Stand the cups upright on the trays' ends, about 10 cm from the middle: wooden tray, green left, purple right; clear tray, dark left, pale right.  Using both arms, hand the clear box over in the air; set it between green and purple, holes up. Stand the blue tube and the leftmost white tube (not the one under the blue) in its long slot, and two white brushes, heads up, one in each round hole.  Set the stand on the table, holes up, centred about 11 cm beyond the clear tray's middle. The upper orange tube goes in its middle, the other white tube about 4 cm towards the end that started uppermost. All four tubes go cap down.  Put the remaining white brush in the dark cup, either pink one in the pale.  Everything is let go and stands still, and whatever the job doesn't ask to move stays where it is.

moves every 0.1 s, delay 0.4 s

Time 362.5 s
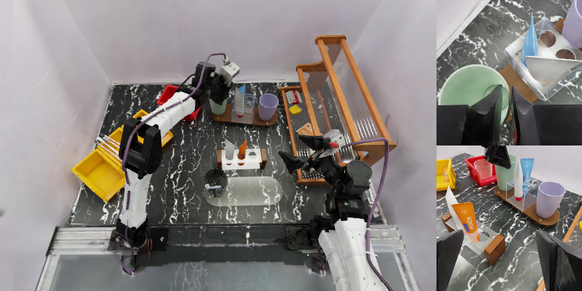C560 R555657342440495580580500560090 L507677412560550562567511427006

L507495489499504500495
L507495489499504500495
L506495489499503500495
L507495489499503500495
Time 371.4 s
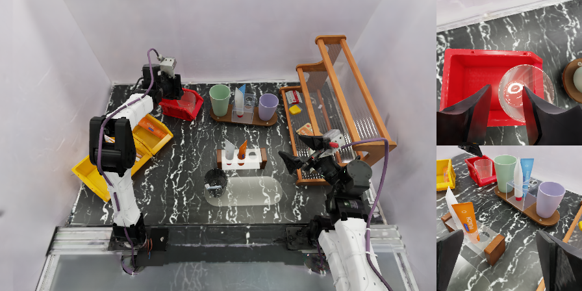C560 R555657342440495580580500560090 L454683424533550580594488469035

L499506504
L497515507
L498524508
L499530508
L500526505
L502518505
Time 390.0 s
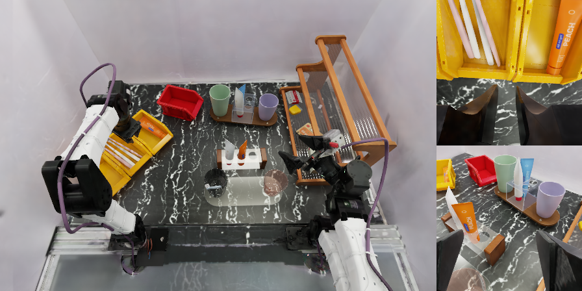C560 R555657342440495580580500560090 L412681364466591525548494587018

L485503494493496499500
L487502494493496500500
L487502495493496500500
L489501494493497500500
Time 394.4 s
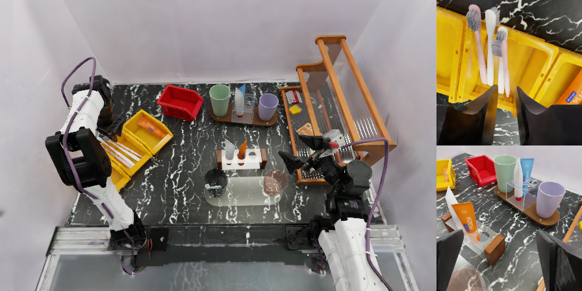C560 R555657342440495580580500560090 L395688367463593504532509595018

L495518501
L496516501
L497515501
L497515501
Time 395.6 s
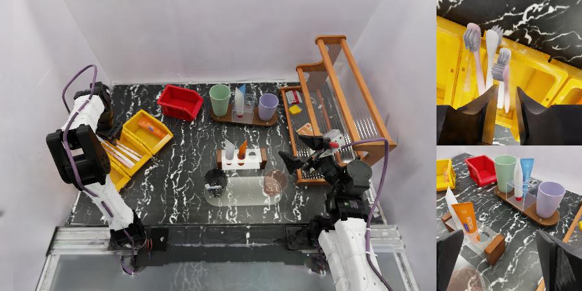C560 R555657342440495580580500560090 L392694367462593503529509595018

L500508499
L500508498
L500508498
L500508498
L500508498
L501508498
L501506498
L500504500
L500502501
L500502500
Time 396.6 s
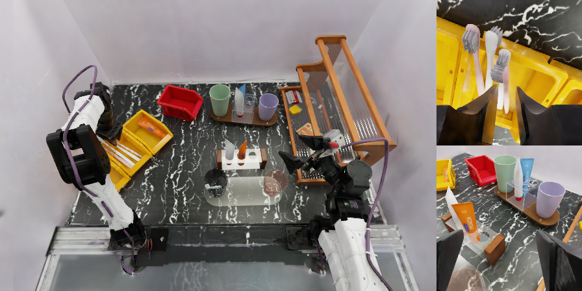C560 R555657342440495580580500560090 L392695367462593503529509595018

L500502500
L500502500
L500502500
L500502500
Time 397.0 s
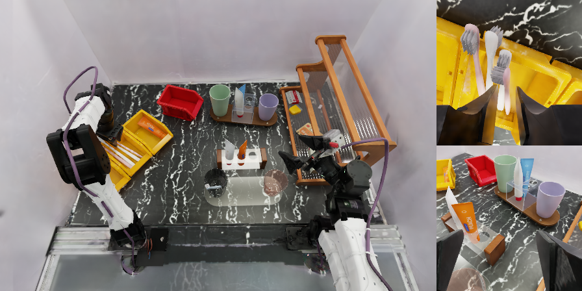C560 R555657342440495580580500560090 L392696367462593503529509595018

L500502500
L501502499
hold
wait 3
L500500500500500500482
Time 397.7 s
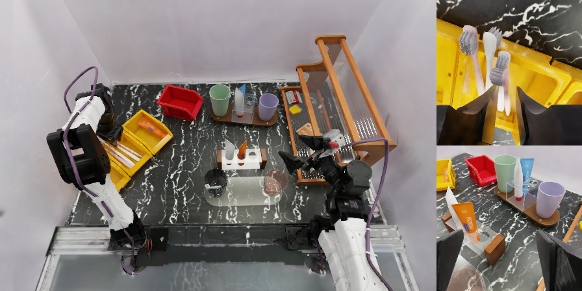C560 R555657342440495580580500560090 L392696367462593503530510595018

L500500500500500500482
L500499500500500500490
hold
hold
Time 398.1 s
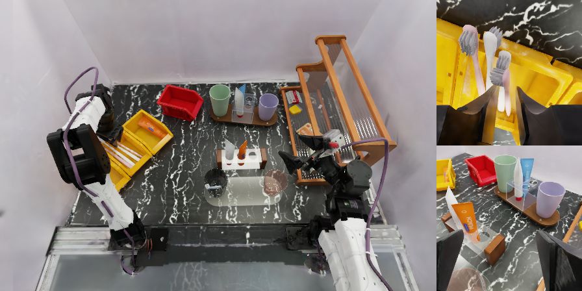C560 R555657342440495580580500560090 L392697367462593503530510595010

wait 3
L500492501
L499485501
L499478502
L498473502
L499470500
L501469497
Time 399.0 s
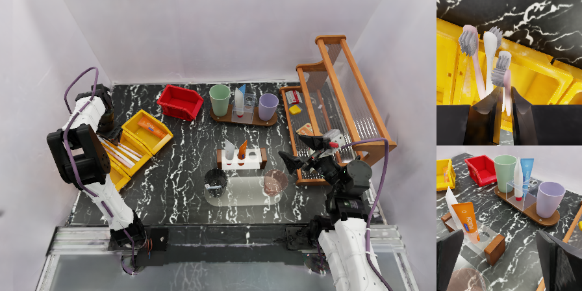C560 R555657342440495580580500560090 L392696367462593502530510595005

L505464494
L508459492
L512457489
L515457487498500499496
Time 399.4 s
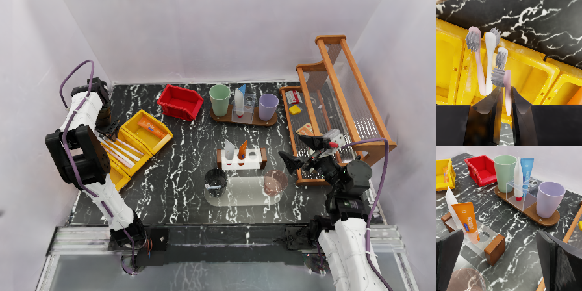C560 R555657342440495580580500560090 L391687369462592505530508595005

L530460483502504498496
L546462479506507498496
L554465478511509498496
L555465479515509498496
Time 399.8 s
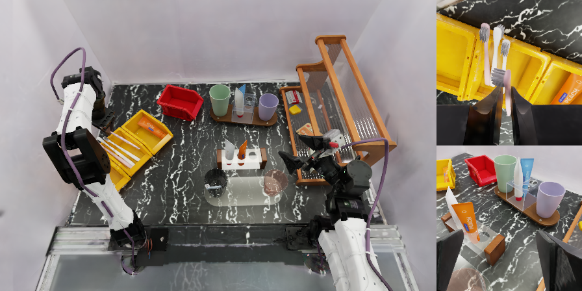C560 R555657342440495580580500560090 L392675368462592505531508595005

L551471483516508497496
L537481493514505496496
L537486497514505496496
L540486498514506495496
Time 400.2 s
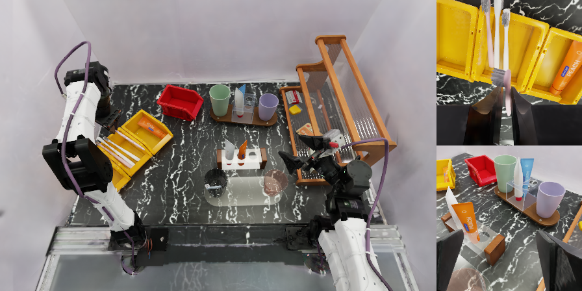C560 R555657342440495580580500560090 L404668362462591513540504591005

L548483495516508495496
L539480497515506495496
L538479496516505495496
L539481496516505495496
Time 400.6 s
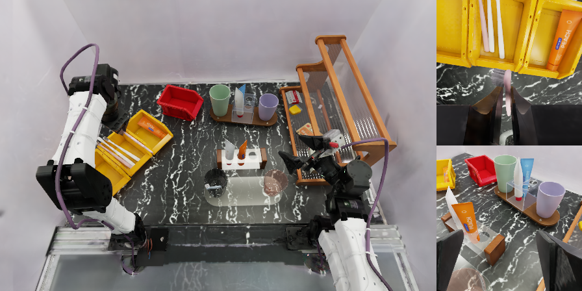C560 R555657342440495580580500560090 L414664358464590524547496588005

L545483493516507495496
L537484496514506496496
L534482496515504497496
L534483496516504497496
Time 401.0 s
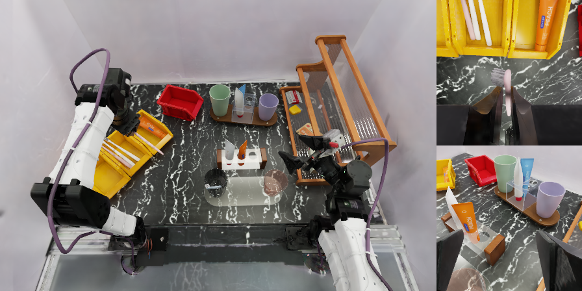C560 R555657342440495580580500560090 L426660355468587537555485582005

L539485494516505497496
L545482493518507496496
L543481494519506496496
L538483496518504496496
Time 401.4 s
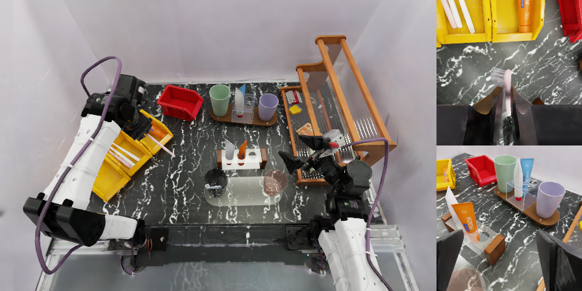C560 R555657342440495580580500560090 L440657352474582550564475573005

L539484496517504495496
L540484496518504495496
L537484496517504495496
L539485495517504494496
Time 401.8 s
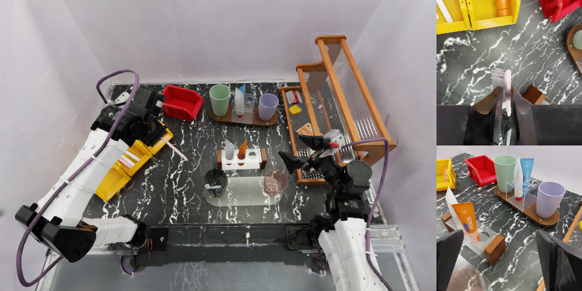C560 R555657342440495580580500560090 L452654348481576562571467562005

L539484495518504493496
L539485495517504493496
L541485494518505493496
L542484495518505493496
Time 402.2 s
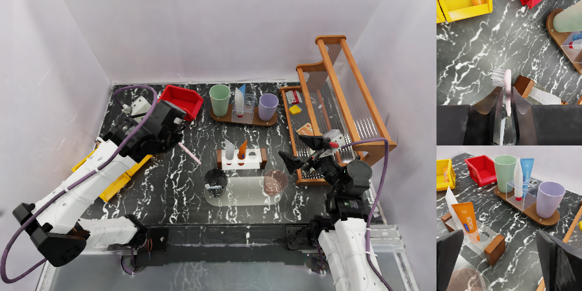C560 R555657342440495580580500560090 L464653345488568572576460551005

L545485493519506493496
L547486493519506493496
L547489493519506493496
L548490494518506493496
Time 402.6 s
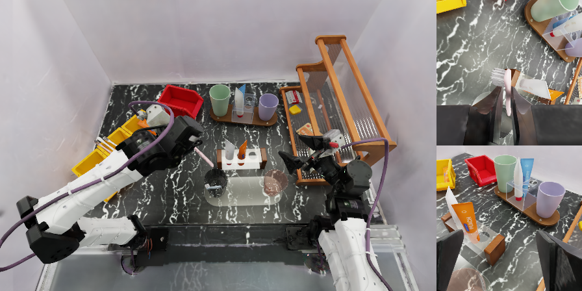C560 R555657342440495580580500560090 L476652341496559581581454537005

L548490493518507492496
L549488492518508493496
L540487494516506493496
L541486493515506494496
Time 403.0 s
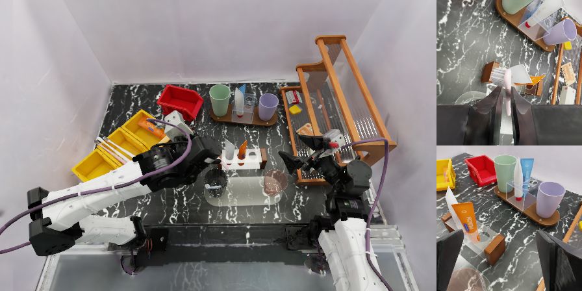C560 R555657342440495580580500560090 L490652337506546589583448521005

L542486493515507494496
L545488490516508494496
L546490488515509494496
L543490489514508494496
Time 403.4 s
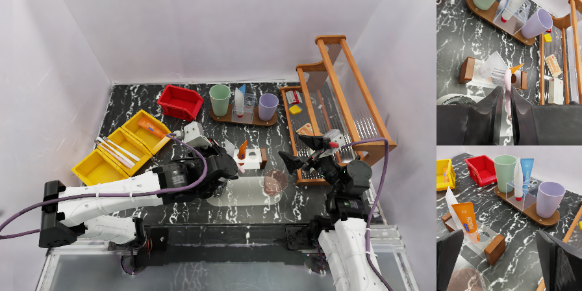C560 R555657342440495580580500560090 L502652334515534593583444506005

L538488491512507493496
L531488493510506493496
L523492494507504494496
L519495494505503494496
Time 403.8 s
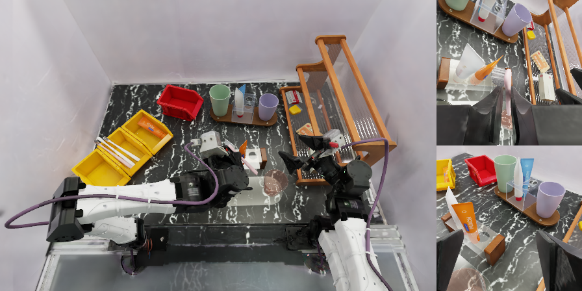C560 R555657342440495580580500560090 L516654331525521595583445490005

L515498494503502495496
L513500494502502496496
L511500495502502496496
L510501495501502496496
